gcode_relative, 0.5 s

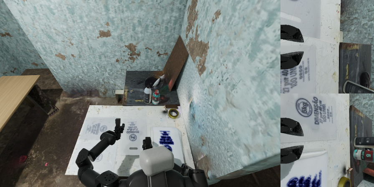R 431 -8 106, 77 -5 -64, -7 -100 0, 24. L 617 255 107, 77 -5 -64, -6 -100 0, 24. Camera -59 78 1353, 67 -3 -75, -5 -100 0

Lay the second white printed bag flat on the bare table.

T1 G91 G1 X1.3 Y-0.7 Z0.9 A-0.1 B-0.1 C-0.2 S24.9
T2 G91 G1 X-0.5 Y-0.1 Z-0.3 A0.1 B0.3 C-0.1 S24.7
